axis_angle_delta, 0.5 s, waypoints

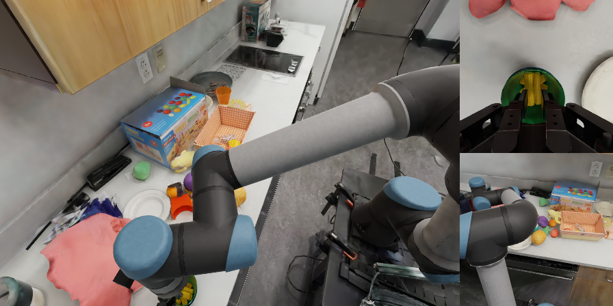R 490 435 100, 0 0 -100, 8 -100 0, 19. Camera 342 486 685, 26 -62 -74, -92 -39 0

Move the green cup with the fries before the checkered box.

position: 0.4 -2.4 6.7; rotation: 1.00 0.05 0.01 5.7; gripper: 2.4
